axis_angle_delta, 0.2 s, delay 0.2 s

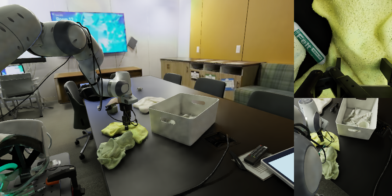R 528 475 33, 0 0 -100, 48 88 0, 68. Camera 269 -441 505, 38 88 -29, 91 -41 -5

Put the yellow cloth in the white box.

position: 0.1 0.0 0.0; rotation: 0.48 0.71 0.51 0.6; gripper: 1.0
